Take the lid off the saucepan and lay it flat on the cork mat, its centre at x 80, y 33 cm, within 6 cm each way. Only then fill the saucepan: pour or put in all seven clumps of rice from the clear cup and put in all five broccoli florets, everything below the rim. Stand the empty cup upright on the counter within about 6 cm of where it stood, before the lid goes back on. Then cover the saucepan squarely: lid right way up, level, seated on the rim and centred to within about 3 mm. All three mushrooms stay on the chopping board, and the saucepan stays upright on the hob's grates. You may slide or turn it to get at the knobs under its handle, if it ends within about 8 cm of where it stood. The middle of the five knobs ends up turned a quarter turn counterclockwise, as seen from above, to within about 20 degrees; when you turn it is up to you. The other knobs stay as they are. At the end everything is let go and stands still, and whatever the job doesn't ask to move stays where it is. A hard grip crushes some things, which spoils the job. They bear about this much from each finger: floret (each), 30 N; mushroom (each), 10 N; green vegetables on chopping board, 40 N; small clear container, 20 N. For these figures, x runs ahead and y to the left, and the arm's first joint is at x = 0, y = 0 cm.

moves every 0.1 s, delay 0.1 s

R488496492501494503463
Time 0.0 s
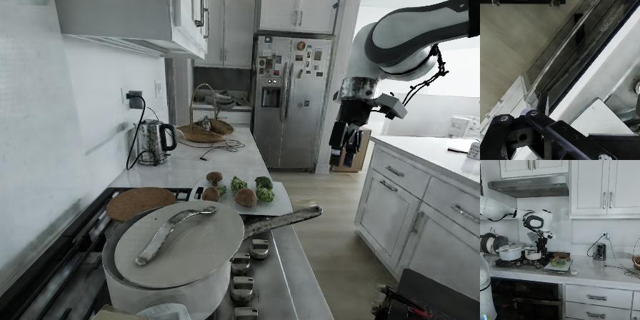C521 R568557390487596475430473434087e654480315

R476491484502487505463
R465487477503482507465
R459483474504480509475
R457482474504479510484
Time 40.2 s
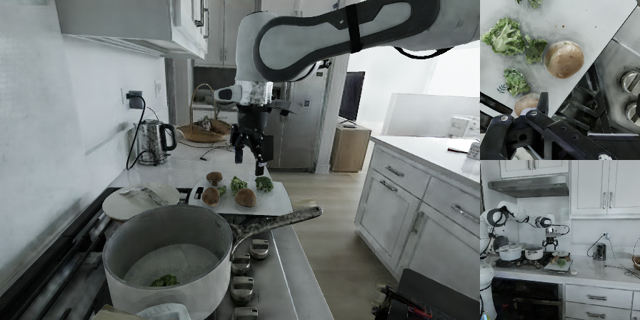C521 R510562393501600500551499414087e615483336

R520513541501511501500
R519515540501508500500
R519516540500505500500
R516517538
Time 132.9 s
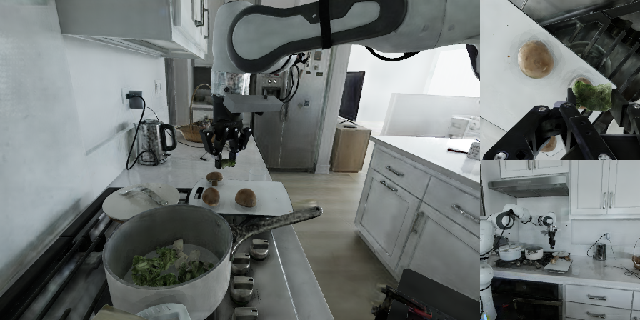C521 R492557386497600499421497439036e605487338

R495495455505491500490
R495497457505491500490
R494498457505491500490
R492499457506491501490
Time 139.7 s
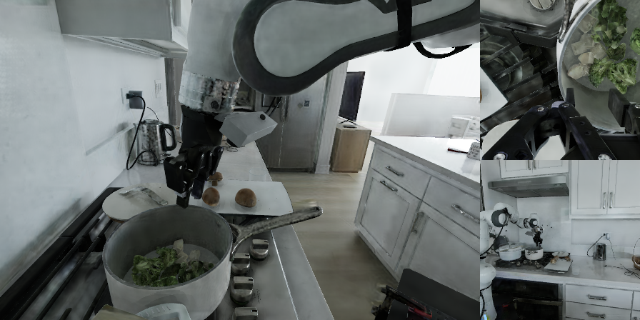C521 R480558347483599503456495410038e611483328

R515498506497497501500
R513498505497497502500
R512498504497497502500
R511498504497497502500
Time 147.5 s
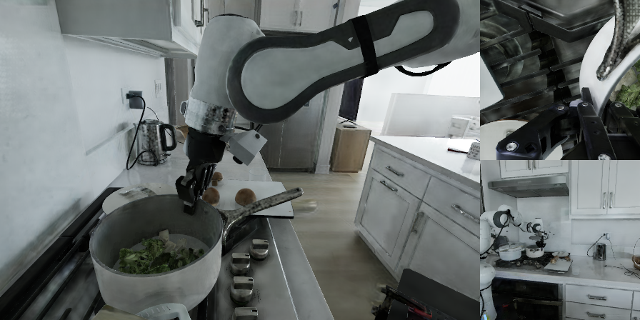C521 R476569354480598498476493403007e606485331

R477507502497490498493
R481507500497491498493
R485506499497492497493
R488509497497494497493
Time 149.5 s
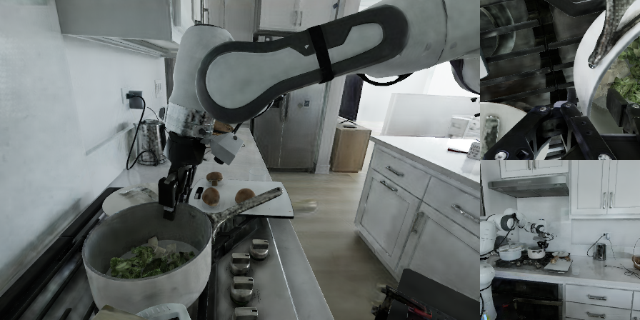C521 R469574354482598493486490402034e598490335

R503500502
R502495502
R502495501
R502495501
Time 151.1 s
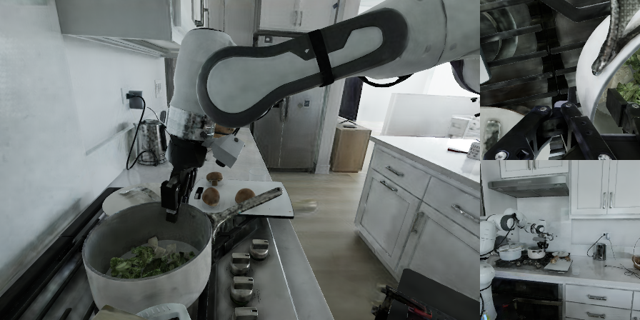C521 R469570355481598495487493401034e600489334

R524453485504493500500
R532468481503493499500
R540485477503493498500
R546497476503493498500
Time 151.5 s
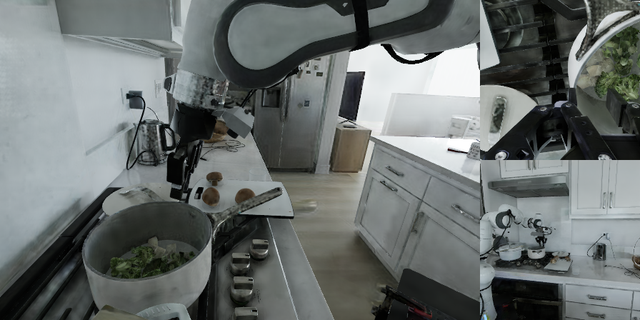C521 R475557351479598498491496400034e608485331

R549503475503493498500
R550504475503494499500
R548503476503494501500
R547502476503494502500
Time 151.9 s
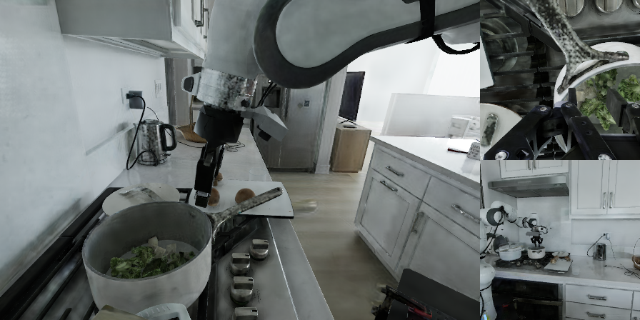C521 R489557344483598500496499400034e619481326

R546502475503494503500
R543501476503494503500
R538500478502495503500
R531500481502495502500
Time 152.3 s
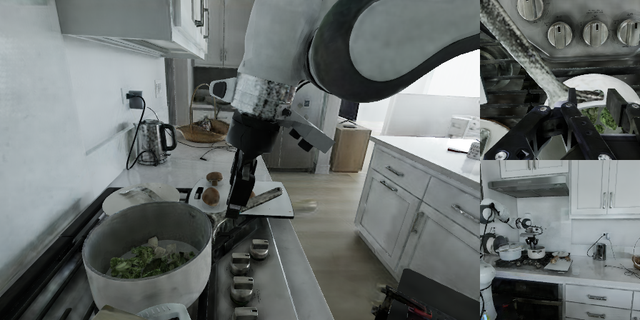C521 R502558338482598503500503400034e632478321

R519499487501496502500
R514499489500496502500
R510499490500497502500
R508499490499497502500
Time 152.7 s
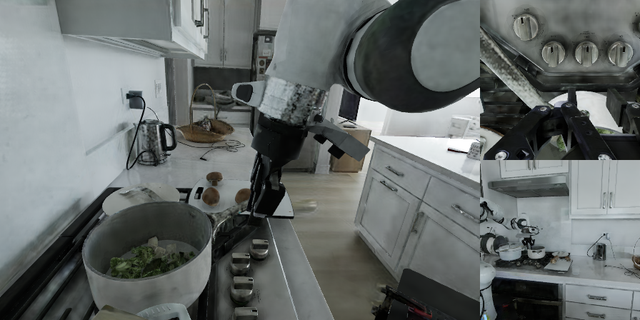C521 R509559335482598505502505400034e640478318

R506498490499497503500
R505497490499497503500
R504497490499497502500
R504496489499497502500
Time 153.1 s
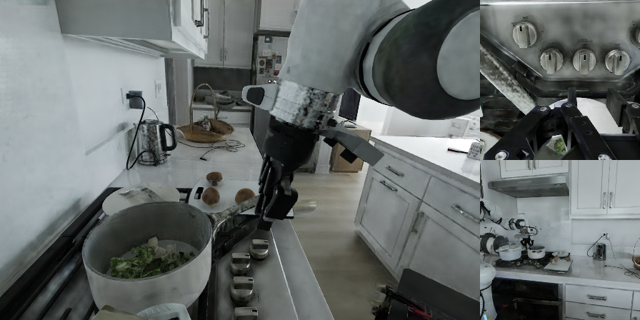C521 R513559334481598506503506400034e644478317

R503496489498497502500
R501496491498497502500
R498496492498497502500
R496496493498497502500
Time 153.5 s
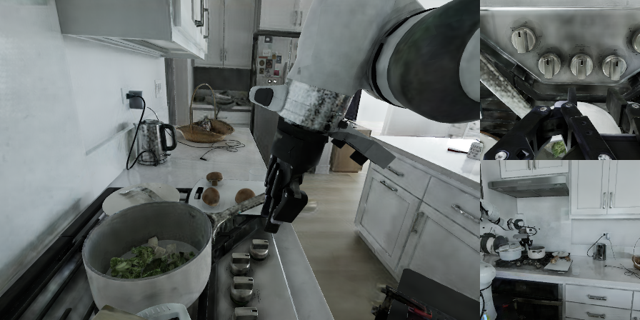C521 R515559333481598506504507400034e646479316

R494496493498497502500
R493497493497498502500
R493497493497498502500
R494497494497498501500
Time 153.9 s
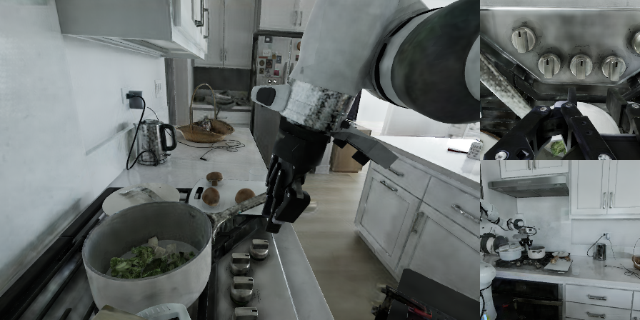C521 R515559332480598506505507400034e647479316

R496498495
R496498497
R497498499
R497498500
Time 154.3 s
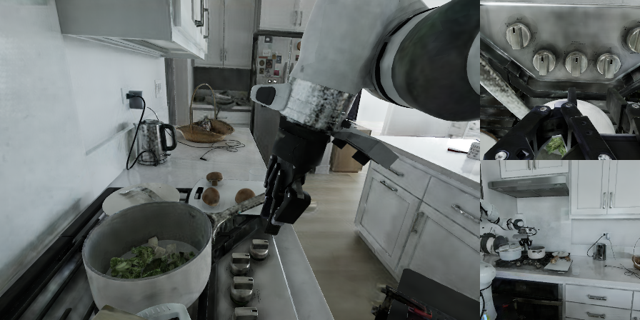C521 R514559331479598504506505400034e647479316

R498499501
R498500501
hold
hold
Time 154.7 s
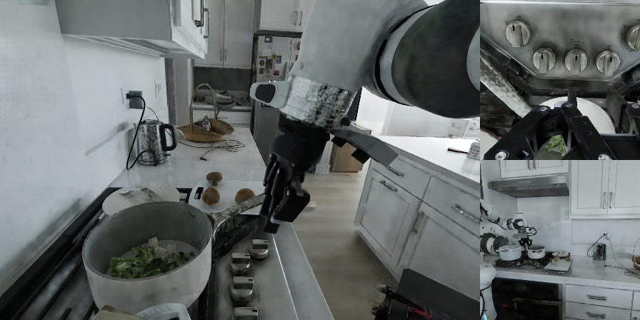C521 R514558331479598504506505400034e646479316

hold
hold
hold
hold
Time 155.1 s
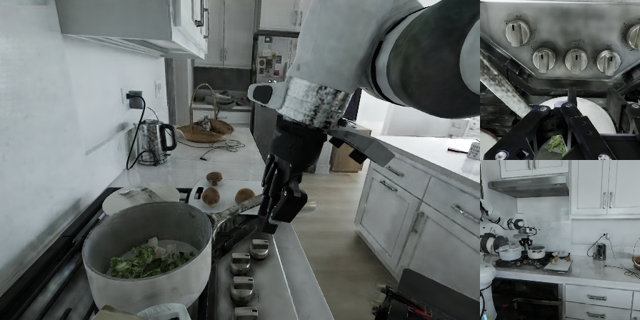C521 R513558331479598503506505400034e645478317

hold
R502499500
R499514501
R496529502
R493542503501501500500
R490551504
R489554504
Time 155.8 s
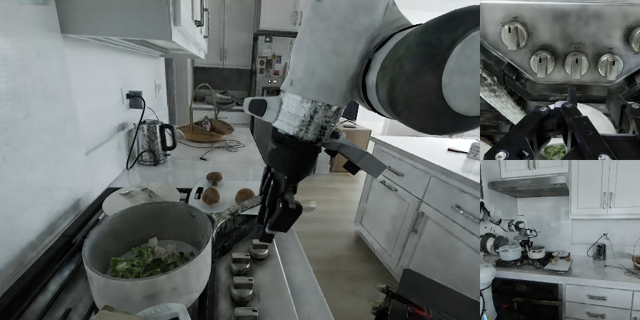C521 R512567332481598502506504400034e642478318

R489553503
R492537502
R493532503502501502500
R493528503503501502500
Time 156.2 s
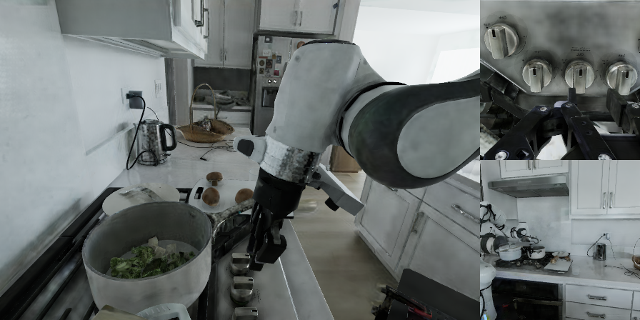C521 R509580332481598501506502400034e635478320

R494527504503501502500
R495525504503501502500
R496522503503501502500
R496518503503501502500
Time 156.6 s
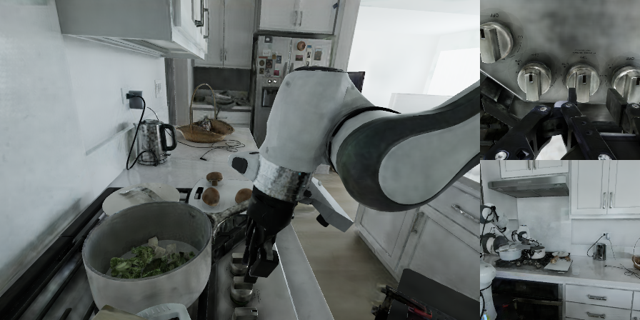C521 R508587332481598501506502400034e630479321

R498512503503501502500
R498510503503502502500
R498510503504502502500
R498511503504502502500
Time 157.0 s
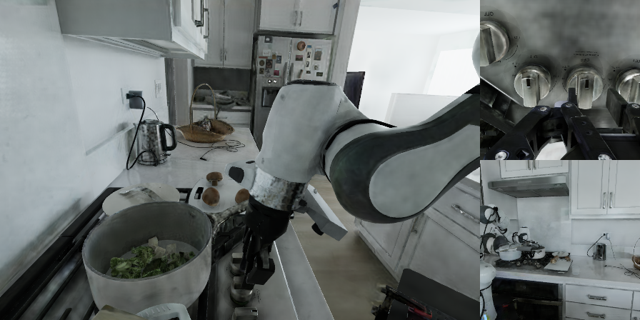C521 R507590332482598501507502400034e628479322

R498512503503502502500
R499512503503502503500
R499509503503502503500
R500506503503502502500
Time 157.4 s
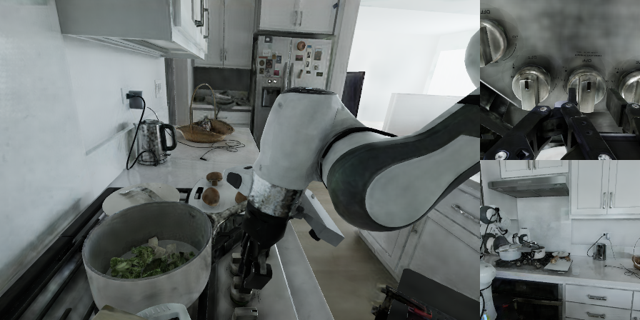C521 R506593332481598501507503400034e626479322

R501504503503502502500
R501502503503502502500
R501502503503502502500
R501502503503502502500
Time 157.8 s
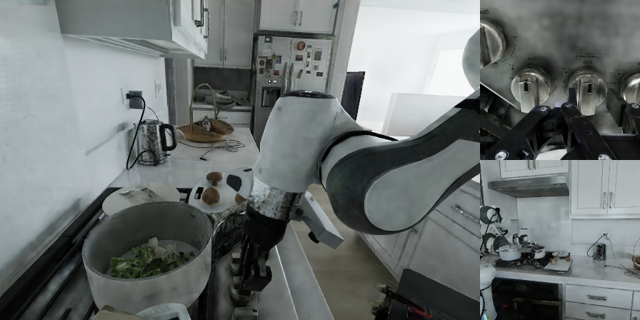C521 R506593332481598502507503400034e626479322

R501502503502502502483
R502501503501501501483
R502500502501501501486
R502499502501500501495
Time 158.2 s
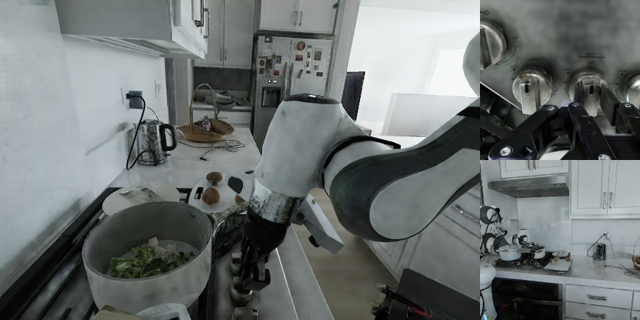C521 R506594333480598504505505400017e626479322

R502498500
R502498500
R502498500
R501498500
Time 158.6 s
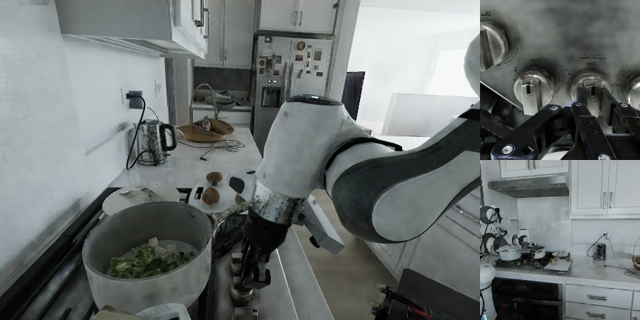C521 R506594333479598504505505400017e626479322

hold
hold
hold
hold
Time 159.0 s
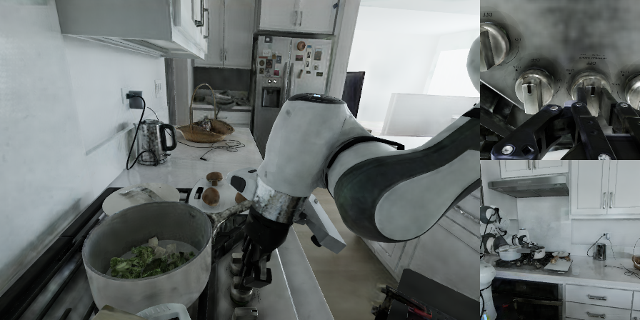C521 R506593333479598504505506400017e627479322

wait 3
R500500500502486499500
R500500500505473498500
R500500500510453497500
R500500499513439497500
R500500499514429496500
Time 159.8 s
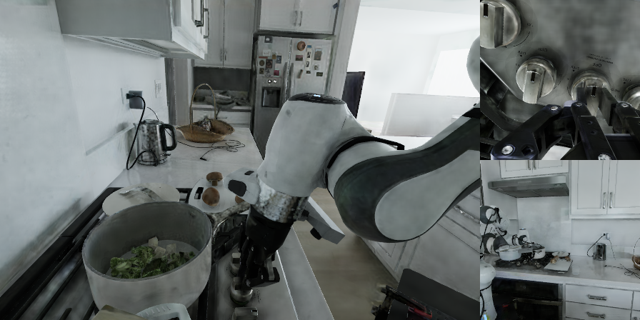C521 R506593333479598505541513410017e627479322

R500500498515425496500
R500501498515425495500
R501501497511444496500
R501501496511443495500
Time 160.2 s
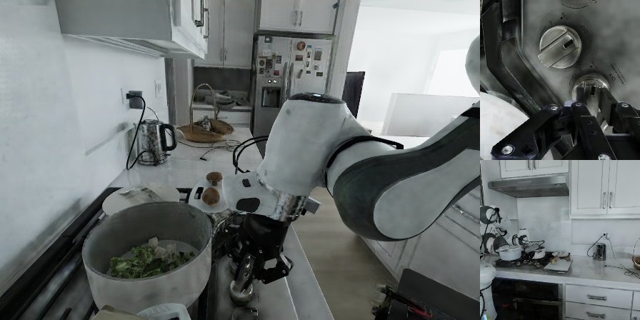C521 R506593334478597505589523459017e627479322

R502502496510448495500
R503502496510450495500
R503502496507466496500
R504503496503480496500
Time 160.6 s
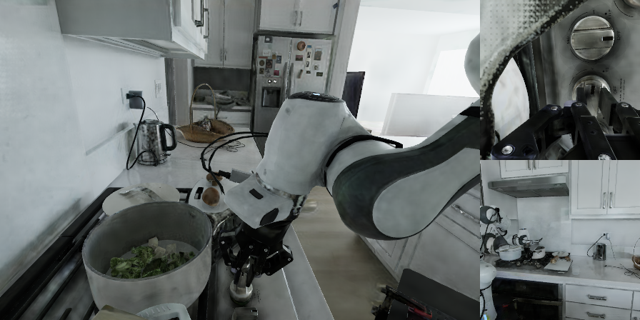C521 R505593334477597505597523506017e627479322

R504503496501490496500
R504503496500494497500
R504503496500496497514
R505503496499497497514
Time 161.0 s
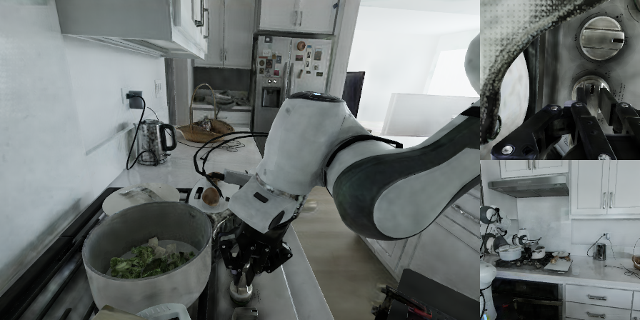C521 R505593334477597505597522513019e627479323

R504503497499498497511
hold
hold
R498499501
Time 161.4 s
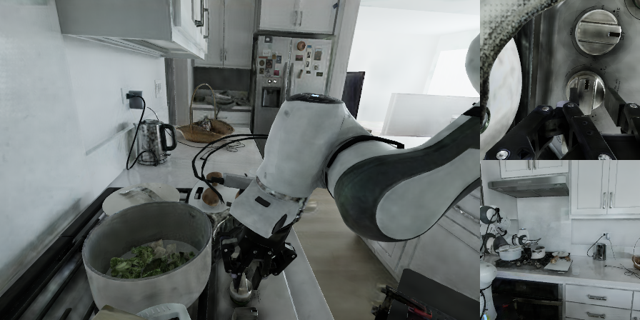C521 R507594333479598504597520515031e627479323

R498499501
R498499501
R498499501
R498500500
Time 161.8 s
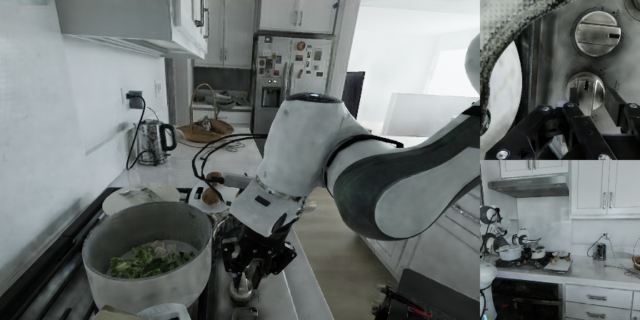C521 R507593333479598504597520515031e627479323

R498500499
R498500499
R498500499
R498500499
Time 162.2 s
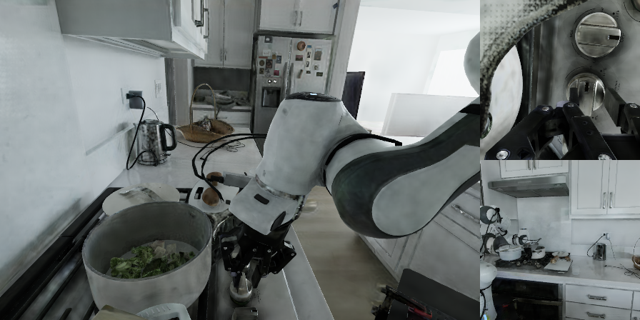C521 R507593333479598504597520515031e626479323

hold
hold
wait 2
R503487498
R506473498
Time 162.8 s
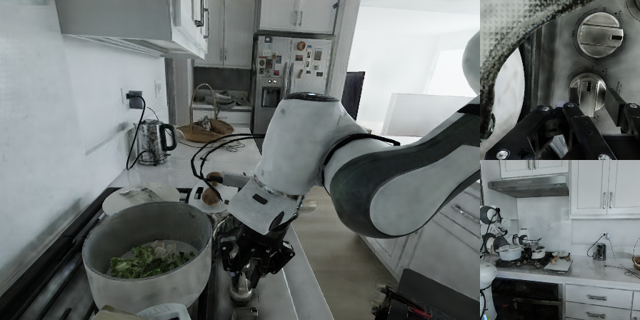C521 R506593333480598504597520515031e627479323

R509463498498508501500
R511456498495516503500
R513455499493523504500
R515457500493526505500
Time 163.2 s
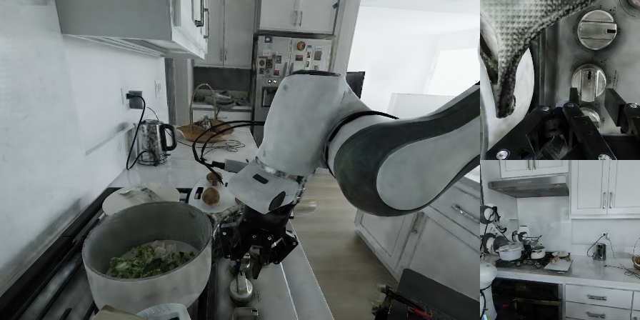C521 R507583332479598501598521504031e632478322

R515459501492528504500
R516461501492529504500
R515461501492530504500
R515461502492530504500
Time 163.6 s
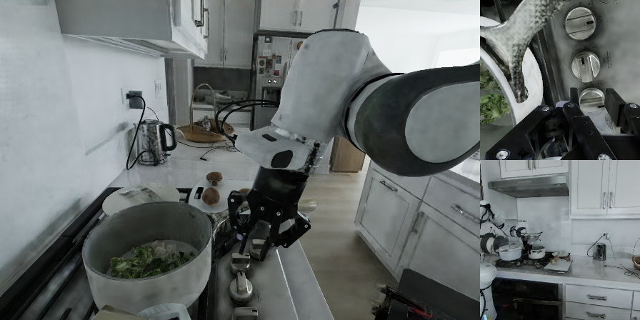C521 R509571331475597498594524477031e640478320

R513462501492530504500
R512463502492530504500
R505467502491530504500
R500470502491530504500
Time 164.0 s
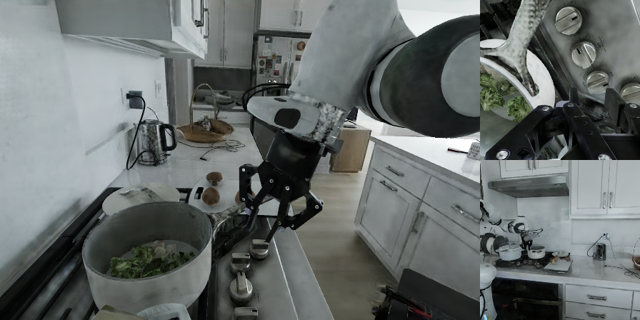C521 R511560331470595497583524450031e647479318

R490476503491530504500
R483481503491530504500
R475485504491530503500
R468488504491530503500
